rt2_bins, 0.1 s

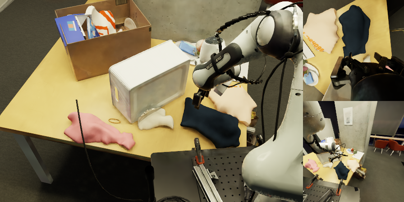R 581 84 178, -1 1 -100, -80 60 1, 88. Camera -291 347 1153, 67 -3 -74, -4 -100 0

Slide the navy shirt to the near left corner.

0 129 126 128 128 128 128 1
